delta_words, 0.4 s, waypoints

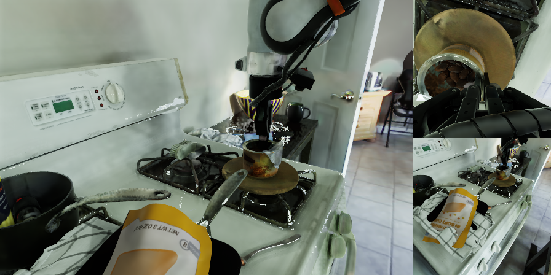R 138 264 638, 3 100 -2, 32 1 95, 7. Camera 373, 0 36 93, 100 0 0

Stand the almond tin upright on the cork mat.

R right 3 down 2 tipaway 1 tipleft 2 open 23
